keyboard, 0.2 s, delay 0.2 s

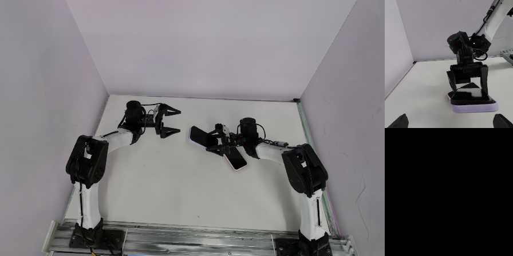R 71 862 513, -98 20 5, -6 -8 -99, 75. L -67 767 560, 100 3 0, 0 8 -100, 89. Camera 992, 0 83 56, 100 0 0

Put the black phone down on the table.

R> a5 f25 s6 l7 x41 L> a2 f24 s15 j5
